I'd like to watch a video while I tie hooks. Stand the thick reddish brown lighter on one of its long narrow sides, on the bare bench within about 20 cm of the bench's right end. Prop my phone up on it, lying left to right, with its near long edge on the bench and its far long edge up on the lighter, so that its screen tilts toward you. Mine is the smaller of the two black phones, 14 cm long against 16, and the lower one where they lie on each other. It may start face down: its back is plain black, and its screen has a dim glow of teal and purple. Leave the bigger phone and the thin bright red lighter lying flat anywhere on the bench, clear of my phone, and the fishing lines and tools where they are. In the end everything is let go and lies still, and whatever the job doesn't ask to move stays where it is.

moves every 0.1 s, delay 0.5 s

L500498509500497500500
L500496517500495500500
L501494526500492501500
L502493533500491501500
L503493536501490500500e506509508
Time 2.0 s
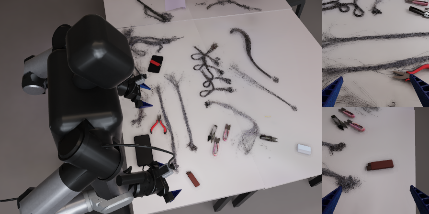C557 R516765334573559534541502409104e408699285 L489763438581557510513499401103e371701420

L502495536501489500500e507509509
L502497535501490500500
L502498537501490500500
L502500537501490499500
L502502536500490499500e510511511
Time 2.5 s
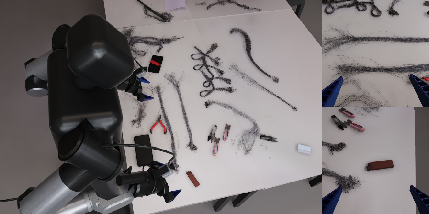C557 R516765334573559534541502409103e408699285 L489762450578559520525499403103e373704419

L501505536500489500500e511510514
L502504536502490500500
L502506535501490499500
L501508535501490499500
L500510535501490499500e513509513
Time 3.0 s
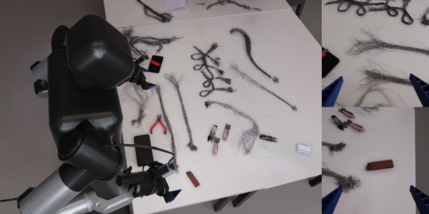C557 R516765334573559534541502409103e408699285 L489761469573558535543500410103e378709422

L501511534501490498500e512508516
L502513533501491499500
L502514533501491499500
L501513532501491498500
L501513527501492498500e514507510
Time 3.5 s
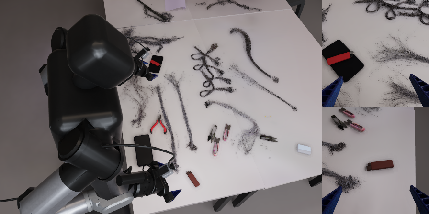C557 R516765334573559534541502409103e408699285 L490765490565557551562500421103e386716426

L501509517501495499500e507502513
L502507512501497500500
L502507513500497500500
L501505509
L501503507500498499500
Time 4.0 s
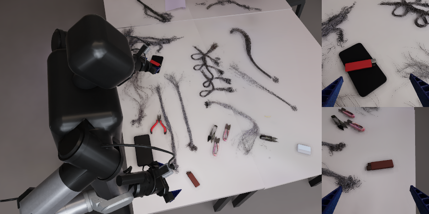C557 R516765334573559534541502409103e408699285 L490771505558554561573500431103e393721430

L501503508501497499500e502499509
L501504508e501498511
L501505505500499500500
L501503504
L501502504
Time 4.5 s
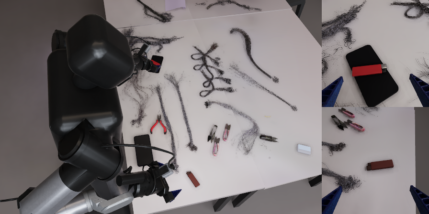C557 R516765334573559534541502409103e408699285 L490774512554553565577500436103e397722434

L501503505500499499500
L501503506501498499500
L501502504e501498509
L502502503e498496512
L500502501
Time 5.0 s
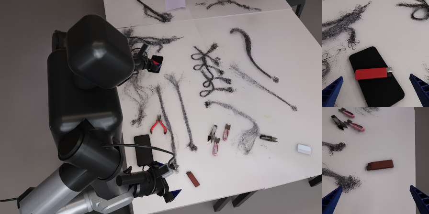C557 R516765334573559534541502409103e408699285 L490776514552552567579500439103e398722436

hold
hold
hold
L504509502500499500493
L506517506500498500493
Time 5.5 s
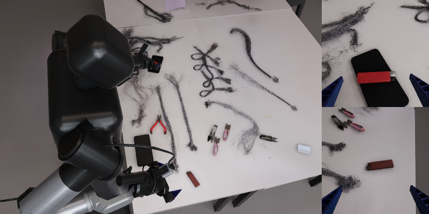C557 R516765334573559534541502409103e408699285 L490777517551551569580500440103e399722439

L507522507
L507523509
L504516506e511502507
L502509503e504499508
L502503501
L502501500
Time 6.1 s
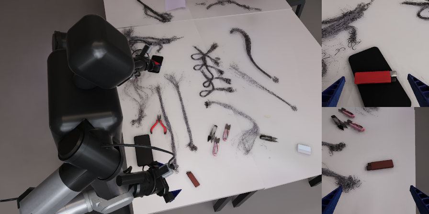C557 R516765334573559534541502409103e408699285 L492783519551551569581500441097e403723439

L501500500500500500468
L501500500500499500468
L501500500500499500482
L501500500499500500489
L500500500499500500489
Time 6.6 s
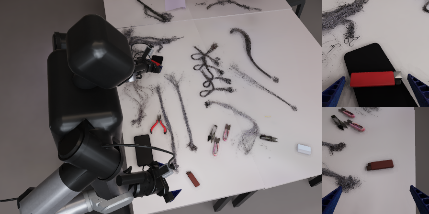C557 R516765334573559534541502409103e408699285 L493787520550552570581500442097e406724440

L499500500500500500489
L499495500
L500490500
L501480500
L501474499
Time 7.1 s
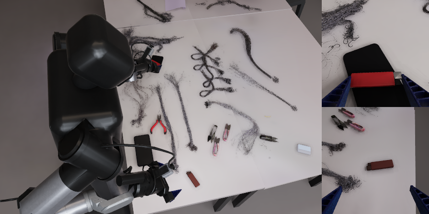C557 R516765334573559534541502409103e408699285 L494787521550552569581500442077e406724441

L501477500
L501483500
L500492500
L500497500
hold
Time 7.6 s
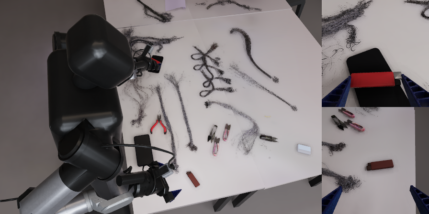C557 R516765334573559534541502409103e408699285 L493780520549552570582499442077e404723442

hold
hold
R503499501498500504500 L508498499500502501490
R506498502495500508500 L515497497500503501490
R512494504493499510500 L526495496500505499490
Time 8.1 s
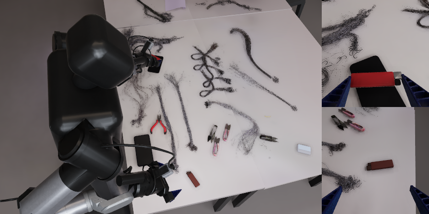C557 R516765334573559534541502409103e410701285 L494776521550552570581499442077e403721445

R514494504492499512500 L530496496500506500490
R516493505492499513500 L533498496500507500490
R516494506492499514500e573539504 L534500496500507500490
R517495506491498514500e580531505 L533504496500506500490
R517499506491497514500 L533507496500506499490
R517501505491498514500 L526512496500505500490
R516503505491499514500e591486483 L520515498500504500490
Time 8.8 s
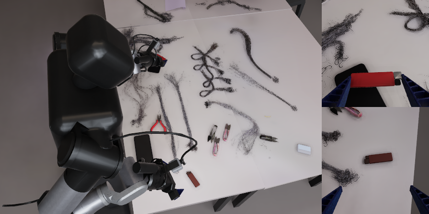C557 R519765334556579525542499409103e427714288 L506775519555552565576500435077e408722449

R515505505491499515500e599463465 L512515498
R516507496488497515500 L505514498
R516507500490497515500 L502511499
R515509502491498516500e552473516 L501509500
R514511501491499515500 L501508500
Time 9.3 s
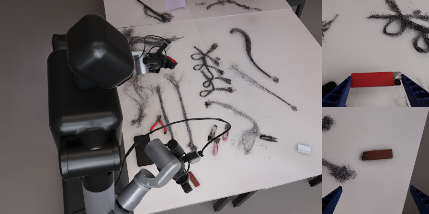C557 R525765339530594514545499411103e465722292 L520779517562552559569500428077e417722453

R514511501491499514500 L501509500
R510511503492499514500e530482528 L501508500
R510510501493500512500e526482526 L501507500
R508508500495500509500 L501505500
R506507501496500507500 L502503500
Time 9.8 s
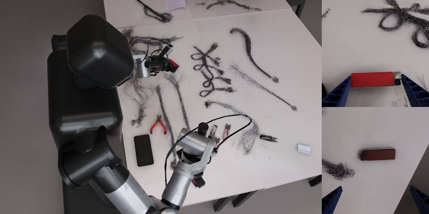C557 R531769339504600499550498413103e498709290 L521785517562552559569500427077e421723451

R505507501497499507500
R504506501497500506500e513485516
R503504501498501504500e512484511
R506503497497500503500
R504504499497499504500
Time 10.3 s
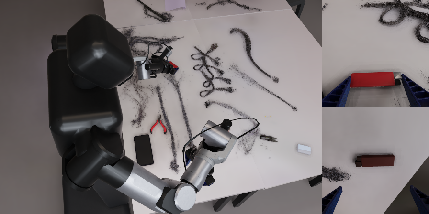C557 R536775340481597487552499414103e511701304 L521789517562552559569500427077e423724450

R502504501498500503500
R502503500499500502500e506490511
R502503500499500502500e506489510
R504501497
hold
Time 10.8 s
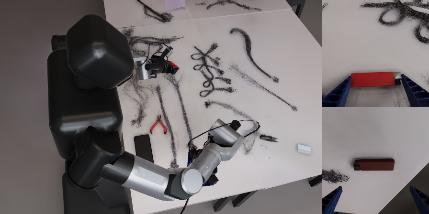C557 R537777340472595483553500415103e516696312 L521789517562552559569500427077e423724450

hold
hold
R497509501500500500493 L500501500
R495519500500500500493
R493525498500501501495
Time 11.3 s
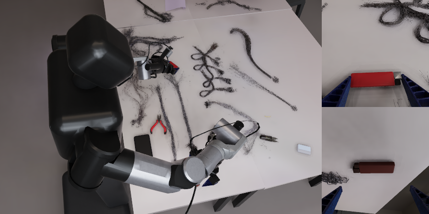C557 R538778340470594482552500415103e517694317 L521788517562552559569500427077e423724450

R494525497 L500501500
R496518497
R497510497
R499504498
hold
R500501499499500500469 L499500500500500500522
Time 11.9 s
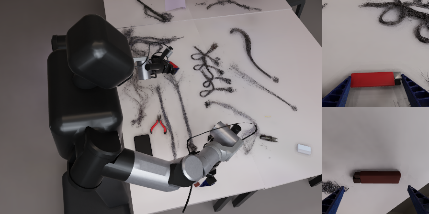C557 R536786341470594483552501415096e516696319 L521789517562552559569500427077e423724450

R500501499499500500469 L499500500500500500522
R501500500500500500482 L500500500500500500514
R501500500500500500488
R500500500500500500488
R500500500500500500488
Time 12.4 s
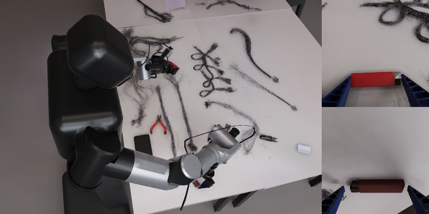C557 R535790340469593482552501414090e515697320 L521789517562552559569500427080e423724450

hold
R500494500 L495495496
R500489500 L491489492
R500481500 L485479485
R499475500e509486482 L480470480
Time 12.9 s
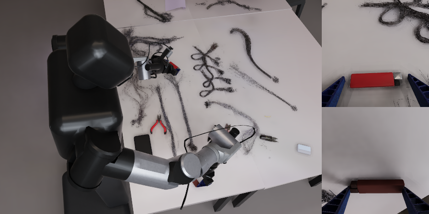C557 R536790340469593482552501415078e515697320 L521789517562552559569500427097e421724449

R500479501e509485486 L483474482
R502484499 L488481486
R500492500 L494491493
R500497500 L498497497
hold
hold
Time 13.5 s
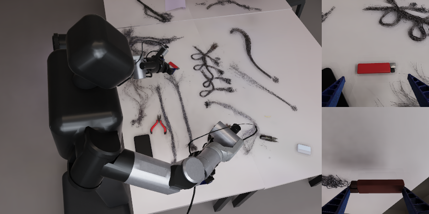C557 R536780340469593482551501414078e517694315 L513778510562552559569500428097e412723448

hold
hold
hold
hold
R503498501501500495490
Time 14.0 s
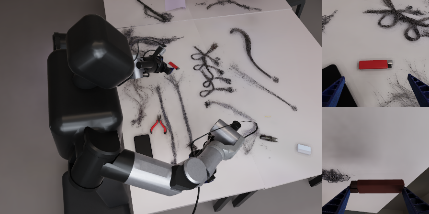C557 R535778340469593482552501415078e518692311 L512776508562552559569500427097e408722447

R506495501502501491490
R509493502503501487490
R511492503504502483490
R511493504505501482490e499489468
R511493504506501483490e498489472
R511494503505501483490
R510495503505501483490
R510496504506501483490
R510498504506501483490
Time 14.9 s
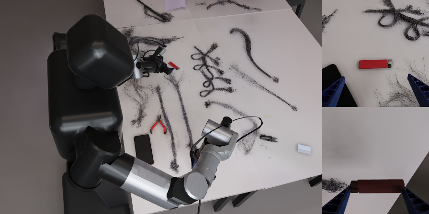C557 R541775341494599488546492412078e517689300 L512776508562552559569500427097e408722447

R508499503506501483490
R508500503507501484490
R508501503507501484490
R508502503507502484490
R507504503507501485490
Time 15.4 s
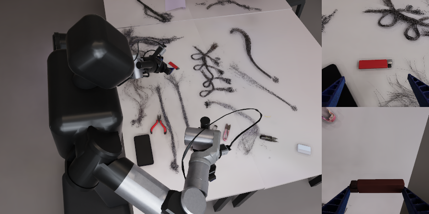C557 R549772342527596497539486409078e514687288 L512776508562552559569500427097e408722447

R508505502507501484490
R508507502508501484490e477522490
R506509503508501485490e475524492
R507509501508502485490 L494498501498496501500
R508510501508501485490 L489496501496492502500
